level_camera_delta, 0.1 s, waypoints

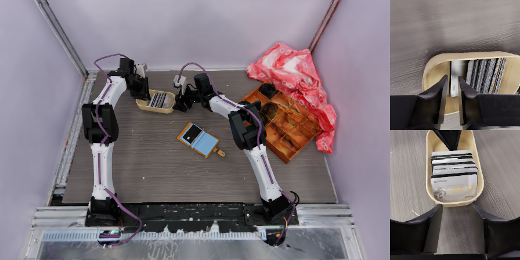R -106 924 668, -89 40 24, 26 1 96, 50. L -250 934 708, 32 85 42, 95 -27 -17, 18. Camera 966, -1 87 49, 100 2 0

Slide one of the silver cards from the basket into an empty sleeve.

R500500500500499500500 L502497503501500499501
